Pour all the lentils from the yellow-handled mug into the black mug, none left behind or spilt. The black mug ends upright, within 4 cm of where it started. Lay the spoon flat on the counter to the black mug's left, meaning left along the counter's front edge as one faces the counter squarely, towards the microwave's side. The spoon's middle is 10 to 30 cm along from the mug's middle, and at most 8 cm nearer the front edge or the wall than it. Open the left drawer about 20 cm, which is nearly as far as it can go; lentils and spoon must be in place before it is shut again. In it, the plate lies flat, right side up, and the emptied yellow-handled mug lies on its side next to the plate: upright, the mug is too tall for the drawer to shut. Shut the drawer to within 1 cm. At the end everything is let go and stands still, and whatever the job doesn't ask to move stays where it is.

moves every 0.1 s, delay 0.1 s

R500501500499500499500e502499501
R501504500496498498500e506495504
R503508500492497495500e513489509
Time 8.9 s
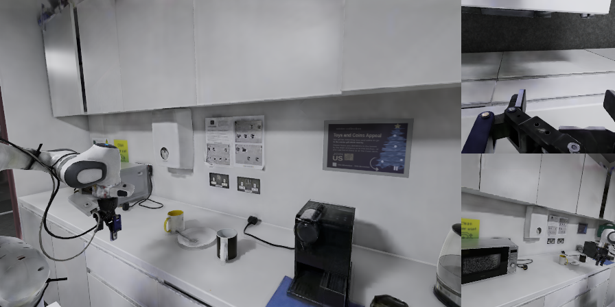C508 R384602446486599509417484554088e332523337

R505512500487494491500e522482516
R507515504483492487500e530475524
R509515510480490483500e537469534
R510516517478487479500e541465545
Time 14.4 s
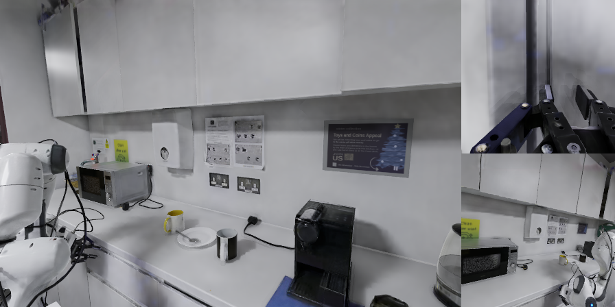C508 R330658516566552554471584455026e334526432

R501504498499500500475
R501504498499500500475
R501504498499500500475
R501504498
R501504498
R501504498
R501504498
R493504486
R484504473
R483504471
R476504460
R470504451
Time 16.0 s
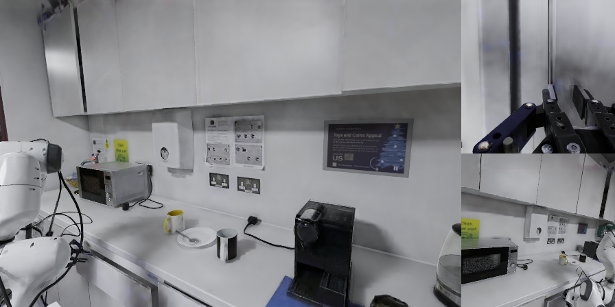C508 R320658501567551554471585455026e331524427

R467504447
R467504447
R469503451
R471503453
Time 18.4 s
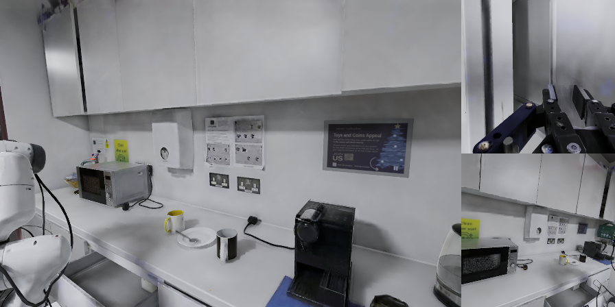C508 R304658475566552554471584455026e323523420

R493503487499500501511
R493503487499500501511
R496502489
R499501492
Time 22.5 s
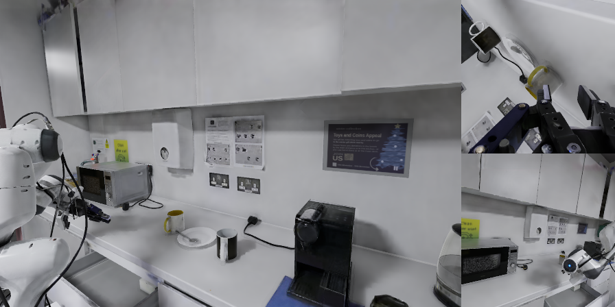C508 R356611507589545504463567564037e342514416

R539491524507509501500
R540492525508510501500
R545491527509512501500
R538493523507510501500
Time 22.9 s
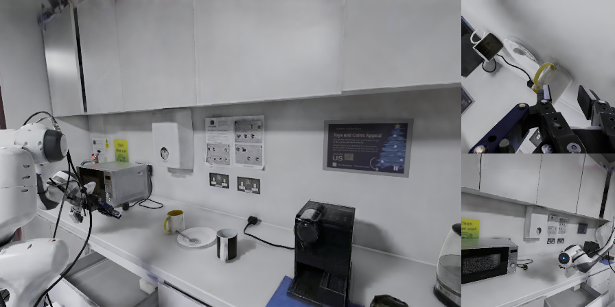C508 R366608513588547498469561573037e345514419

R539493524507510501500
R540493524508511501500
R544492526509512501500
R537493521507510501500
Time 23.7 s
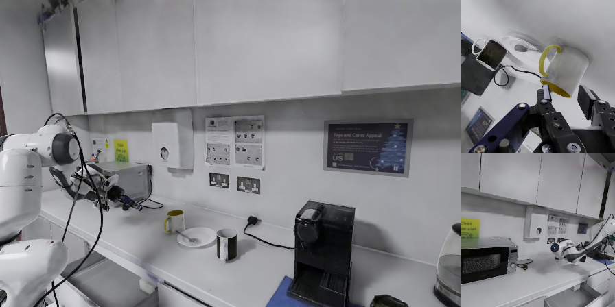C508 R387604525586551488484546587037e349518427

R537495520507512503500
R538495521509514503500
R538495521509514503500
R542495523511517504500
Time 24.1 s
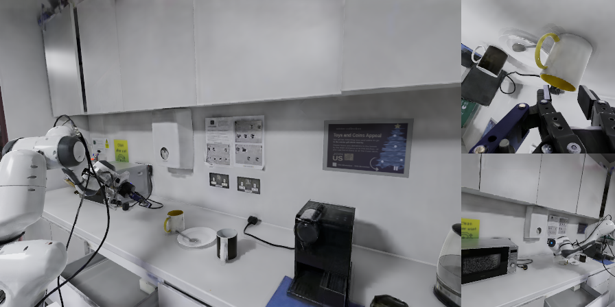C508 R396603531582554483494538592037e351521431

R545496524513519505500
R535497518509515504500
R533498517510516504500
R531498516512518503500
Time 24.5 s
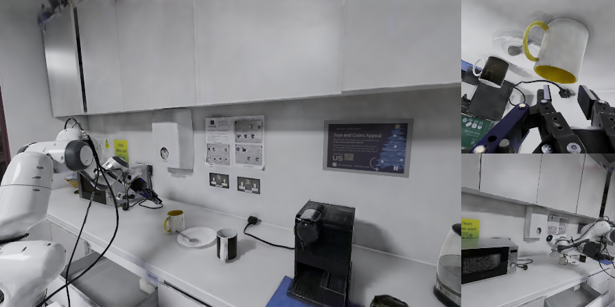C508 R406602536577560478507527596037e355526437

R531498516514521504500
R532497515514522504500
R526497510509517503500
R523497507507516503505
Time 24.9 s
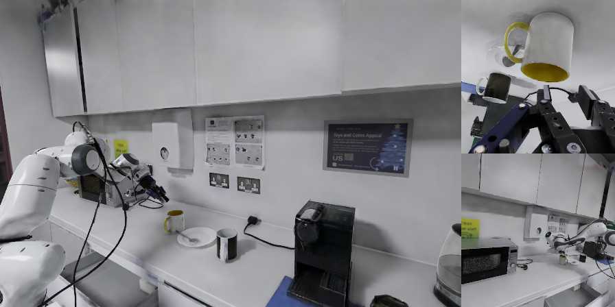C508 R414602541570567474524512596037e358530442

R520497505506515502505
R518497504506514502500
R518496503505513502500
R517496502505512502500
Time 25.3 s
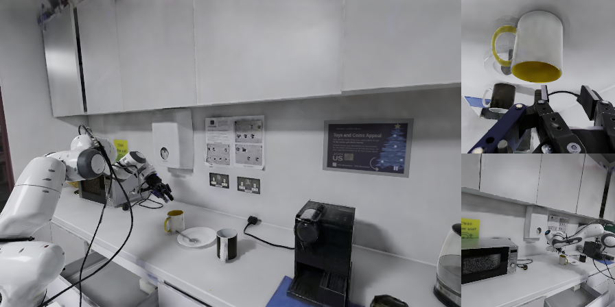C508 R417602544565571472536504593042e360535445

R516496501504511502500
R516497500504510502500
R516497500503510502500
R514497498502508502500
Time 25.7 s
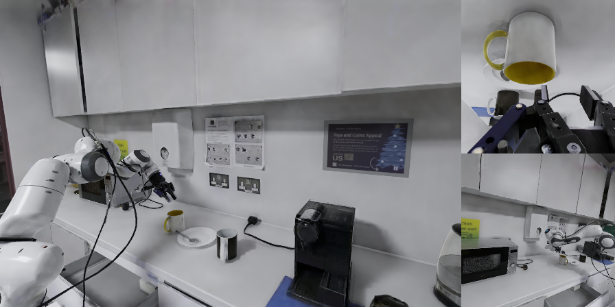C508 R420602546562573471542500591042e362537447

R511497497501506501500
R509497496500505501500
R507497495499504501500
R507496494498503501500
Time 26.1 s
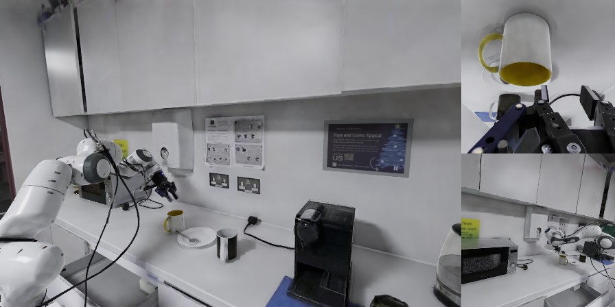C508 R421602547561574471545498590042e363539448

R507496493498503501500
R507497495
R505498497
R503499498
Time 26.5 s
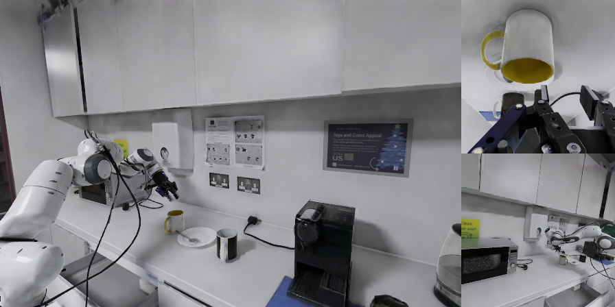C508 R423601545559574469548499588042e363539449

hold
hold
hold
hold
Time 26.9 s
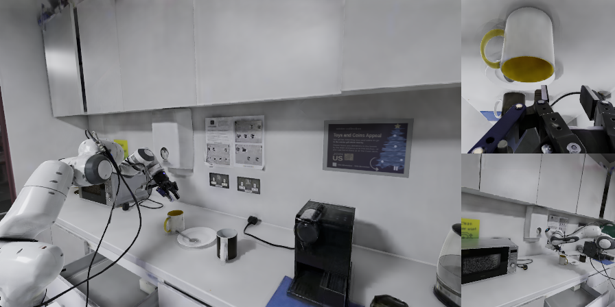C508 R423601545559574468547500588042e364540449

hold
R504510495
R509520491
R515530487
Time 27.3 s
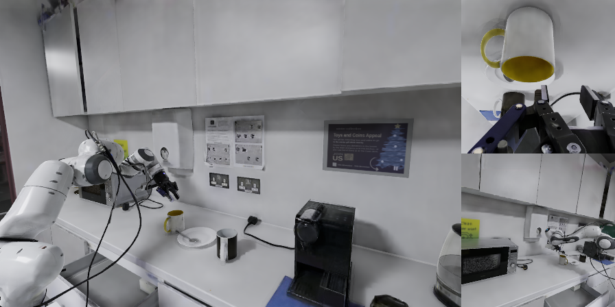C508 R423602544559574468547501588042e364540449

R518535486
R515529487
R513524488503500499500
R509518490504500499500
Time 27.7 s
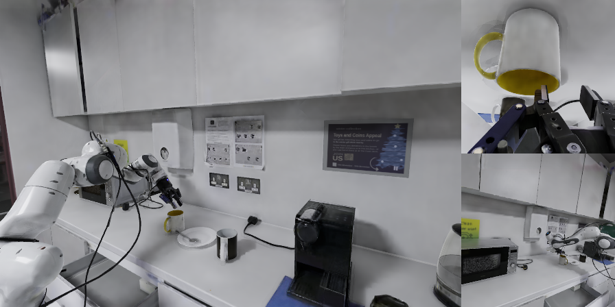C508 R428612541558574466547504588042e365540449

R506512492504500499500
R505509492504500498500
R505508492504500498500
R505507492504500498500
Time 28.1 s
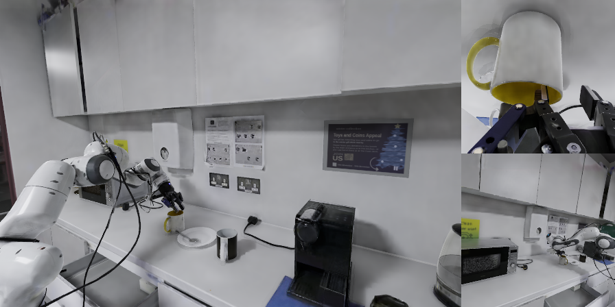C508 R431616540558574466547504588042e366540449

R505506492504500498500
R505505493504500498500
R505505493504500498500
R506505493504500498500
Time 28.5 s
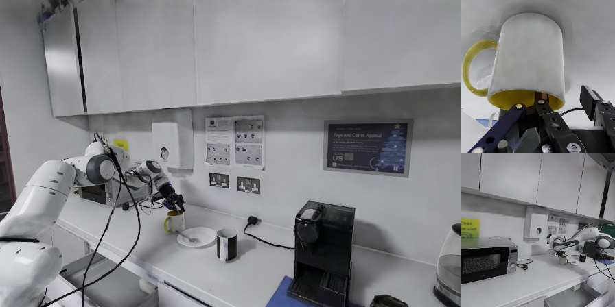C508 R432618539558574466547504588042e367540449

R505504493504500498500
R504502494504500498500
R502500495504500498500
R501499495504500498500
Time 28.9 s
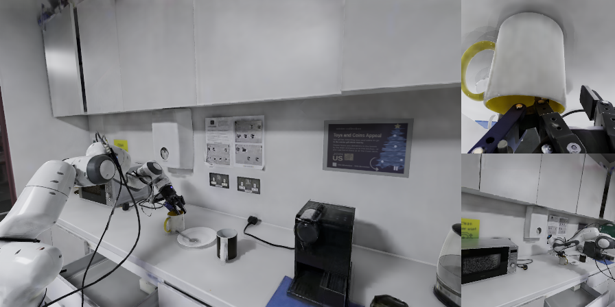C508 R433620539558574466547504588042e367539448

R500498496504500498500
R500498496504500498500
R500499494
R500503492
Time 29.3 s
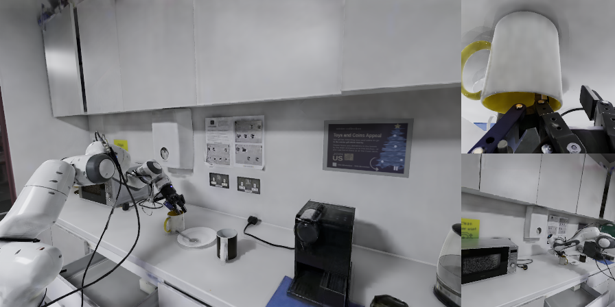C508 R433617540559575469547499588042e367538447

R499507491
R499508494
R499507497
R499504500
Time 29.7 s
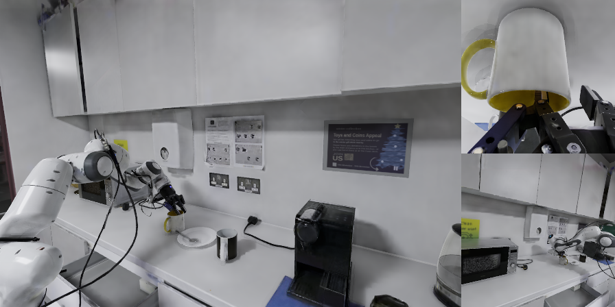C508 R433619537559574469547500588042e367536446

hold
R501499502
R502499502
R502499502
R501499502
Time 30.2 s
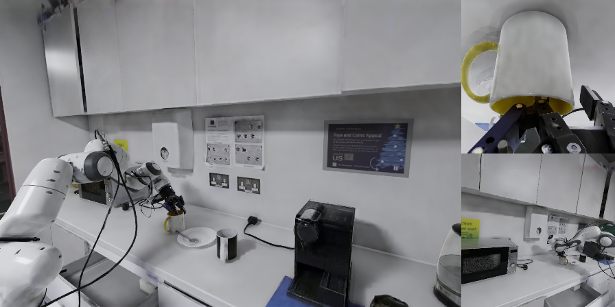C508 R433620537559574468547500588042e367536446

R500499503
R500499503
R500499502
hold
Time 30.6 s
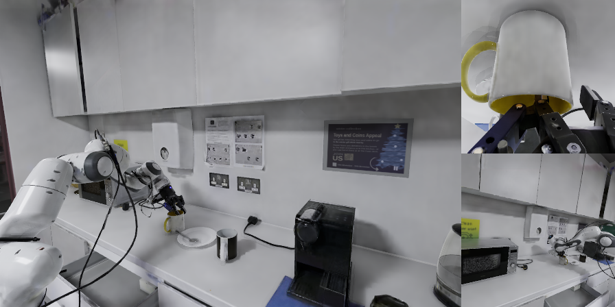C508 R433619538559575469547500588042e367536446

hold
hold
hold
R501501500499500500460
R501501500499500500460
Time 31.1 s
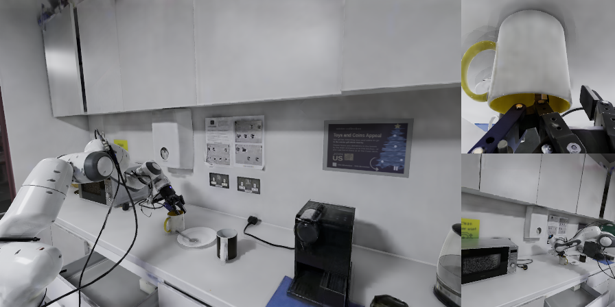C508 R433619538559575469547499588033e367536446

R500501500499500500462
R500501500499500500472
R500501500499500500481
R500501500499500500490
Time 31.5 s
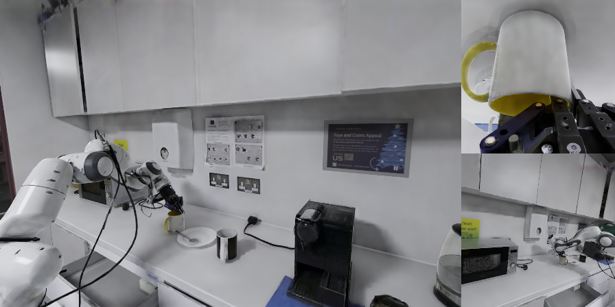C508 R433619538559575469547499588010e367536446

R500501500499500500490
R500501500499499500490
hold
hold
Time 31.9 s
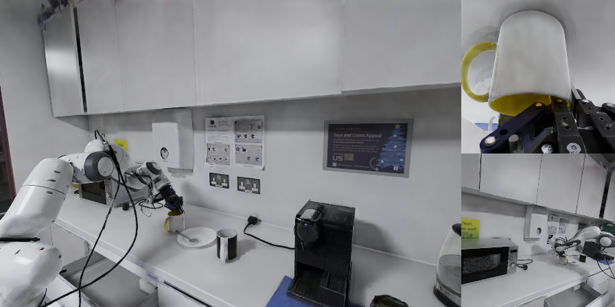C508 R433619538559574469547500588010e367536446

hold
hold
R500492499
R500483499
R500475499
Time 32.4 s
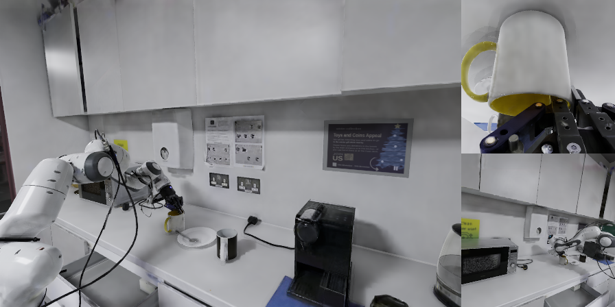C508 R433619538559574469547500588010e367536446

R500467499
R500469499
R499473498
R499479497
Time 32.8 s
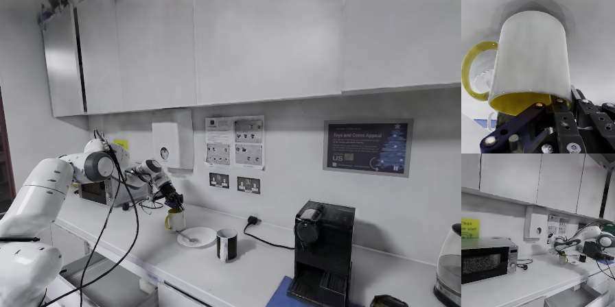C508 R434615539559574469547500589010e367536446

R498482496
R498483496
R498483496
R498484496
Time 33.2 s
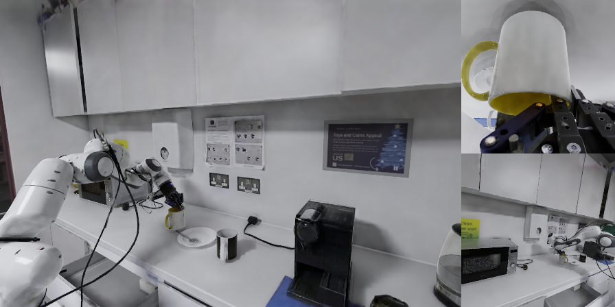C508 R434614539559574468547500588010e367536446

R498488496
R498493497
R498499498
R498503498
